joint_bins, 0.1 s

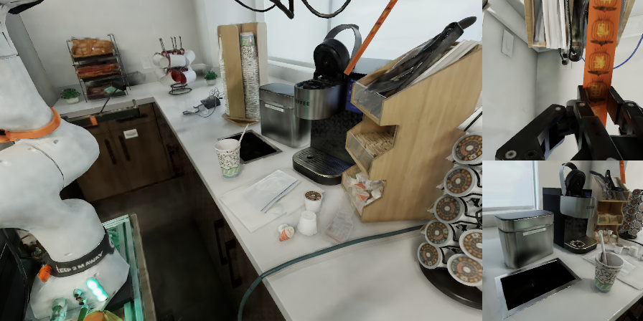R joints -39 -1 28 -98 -20 149 24, 719 -164 523, 74 -33 -59, 40 92 -1, 25. Camera 189 -540 487, 34 80 -49, 90 -44 -9

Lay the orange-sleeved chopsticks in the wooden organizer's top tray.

128 135 127 136 129 126 123 0
